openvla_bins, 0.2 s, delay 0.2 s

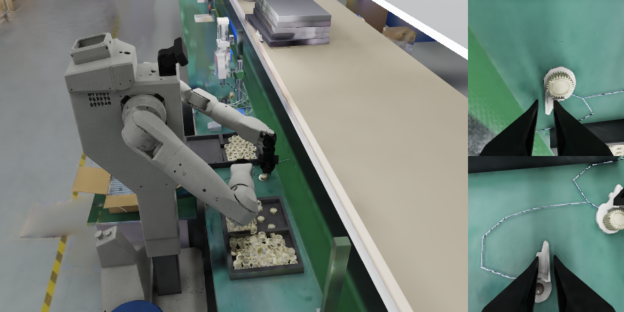R 37 143 2059, 0 42 91, 100 -3 2, 24. L 172 84 2149, 0 78 62, -99 -8 10, 25. Camera 1299, 0 -83 -56

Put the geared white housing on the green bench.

129 122 123 129 133 132 71 128 123 122 118 127 126 71
